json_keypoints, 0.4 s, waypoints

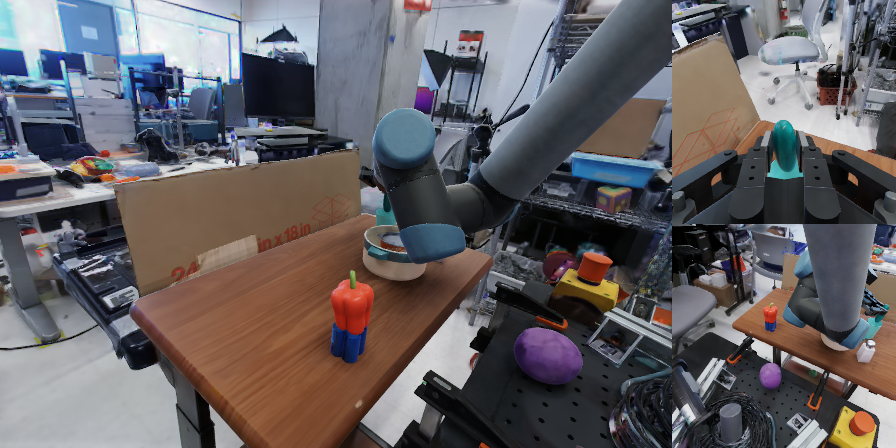R 699 -181 124, 47 -75 -46, -87 -48 -9, 21. Camera 354 406 300, 59 -71 -37, -75 -66 8
{"arm": {"points": [642.9, -90.2, 179.4, 717.0, -170.6, 125.8, 681.4, -190.4, 122.0]}}

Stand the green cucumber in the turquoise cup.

{"arm": {"points": [641.2, -87.4, 151.4, 706.1, -172.9, 96.9, 688.7, -182.6, 95.0]}}
